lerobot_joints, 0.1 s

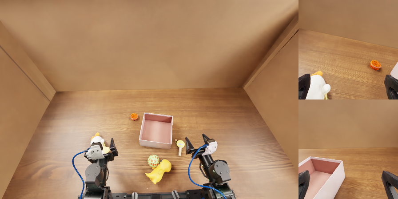R joints 8 1 1 1 -3 6, 240 -205 200, 98 21 0, 20 -97 -12, 95. L joints -1 0 4 -10 -8 -9, 237 266 184, 99 11 -12, 13 -98 14, 95. Camera -41 42 873, 62 -2 -78, -4 -100 0
{"right_j1.pos": 8.4, "right_j2.pos": 0.6, "right_j3.pos": 0.8, "right_j4.pos": 0.6, "right_j5.pos": -3.4, "right_j6.pos": 6.4, "right_grip.pos": 100, "left_j1.pos": -0.9, "left_j2.pos": 0.5, "left_j3.pos": 3.8, "left_j4.pos": -9.7, "left_j5.pos": -7.6, "left_j6.pos": -9.3, "left_grip.pos": 100}

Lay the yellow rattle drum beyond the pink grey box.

{"right_j1.pos": 12.3, "right_j2.pos": 1.3, "right_j3.pos": 1.8, "right_j4.pos": -2.7, "right_j5.pos": 1.6, "right_j6.pos": 7.1, "right_grip.pos": 95, "left_j1.pos": -0.9, "left_j2.pos": 0.5, "left_j3.pos": 3.8, "left_j4.pos": -9.7, "left_j5.pos": -7.6, "left_j6.pos": -9.3, "left_grip.pos": 100}
